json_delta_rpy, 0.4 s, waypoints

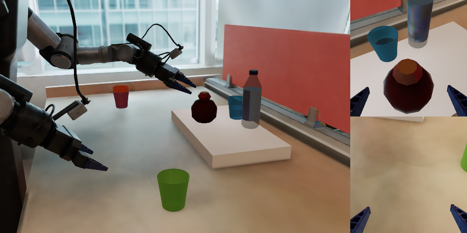R 240 -307 100, 78 23 -58, 26 -97 -5, 103. L 637 67 173, 78 -45 -43, -51 -86 0, 103. Camera 195 -1119 467, 29 91 -31, 95 -30 -1

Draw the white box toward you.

{"left": {"position": {"x": -4.1, "y": 3.9, "z": 13.8}, "rotation": {"roll": -0.1, "pitch": -0.2, "yaw": 0.1}, "grip": 1.00}}
